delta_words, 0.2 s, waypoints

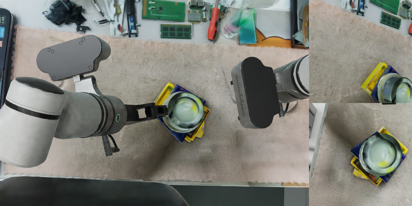R 279 742 114, -12 99 -2, -19 0 98, 61. L 90 732 78, 46 88 9, 87 -47 16, 62. Camera 864, 15 98 14, 99 -15 0

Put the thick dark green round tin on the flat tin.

R right 3 up 1 tipaway 0 open 2 L left 3 up 1 tipaway 0 open 1
